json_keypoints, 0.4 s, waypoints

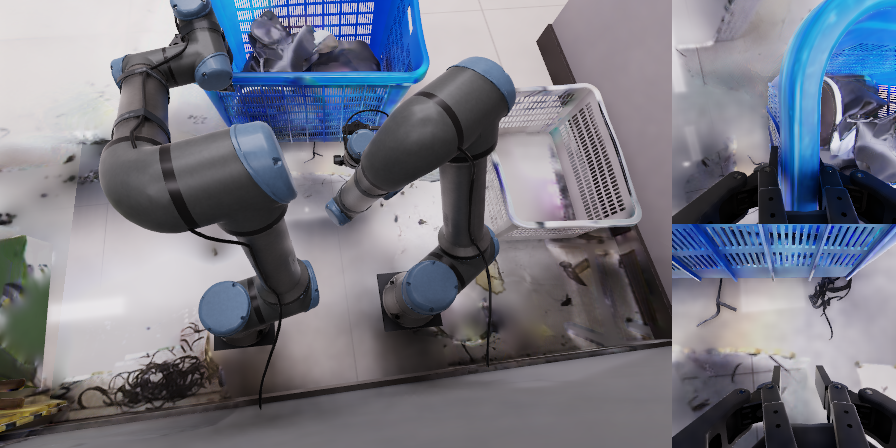R 478 -132 126, 34 -3 -94, -7 -100 0, 35. L 628 218 373, 20 -2 -98, 98 -7 20, 29. Camera -110 26 1204, 33 -7 -94, -11 -99 4
{"right": {"points": [437.8, -129.2, 239.2, 480.4, -105.1, 126.2, 476.5, -159.8, 126.4]}, "left": {"points": [604.5, 220.7, 490.6, 652.2, 216.0, 377.9, 604.5, 219.5, 368.1]}}

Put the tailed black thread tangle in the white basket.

{"right": {"points": [437.9, -129.2, 239.3, 480.3, -105.3, 126.3, 476.5, -159.3, 126.5]}, "left": {"points": [715.9, 216.9, 575.9, 725.3, 215.3, 455.9, 705.4, 216.7, 455.9]}}
